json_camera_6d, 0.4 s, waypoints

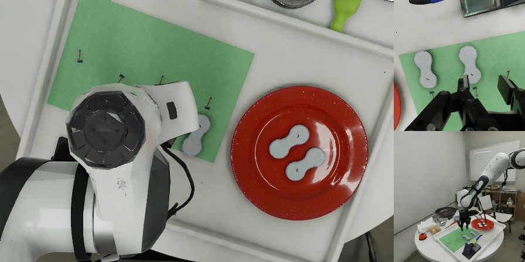R -92 -26 761, -3 -8 100, -86 -51 -7, 44. Camera 855, -3 15 -99
{"arm": {"position": [-0.092, -0.026, 0.761], "rotation": [-0.512, 0.857, 0.050, -0.858, -0.509, -0.066], "gripper": 0.044}}

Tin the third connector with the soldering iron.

{"arm": {"position": [-0.103, 0.046, 0.758], "rotation": [-0.870, 0.415, -0.265, -0.397, -0.910, -0.123], "gripper": 0.044}}
